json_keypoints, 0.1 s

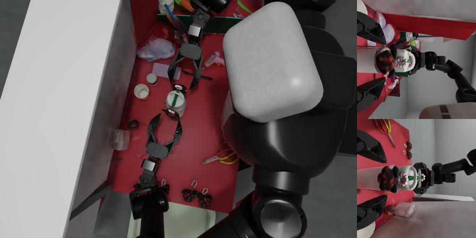R 252 -96 229, 14 92 -38, 99 -15 0, 72. L 271 35 229, -15 -99 -3, -99 15 0, 74. Camera 215 131 996, 3 -12 -99, -98 -18 0
{"right": {"points": [236.2, -205.7, 273.7, 206.8, -89.0, 228.4, 298.1, -102.5, 228.6]}, "left": {"points": [288.9, 153.5, 233.1, 224.5, 42.1, 229.2, 317.0, 27.9, 229.0]}}

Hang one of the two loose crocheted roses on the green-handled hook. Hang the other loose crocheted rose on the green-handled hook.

{"right": {"points": [234.9, -213.9, 274.0, 204.6, -97.1, 228.8, 297.5, -110.7, 229.0]}, "left": {"points": [290.4, 162.6, 233.8, 225.9, 51.1, 229.7, 318.6, 37.0, 229.7]}}
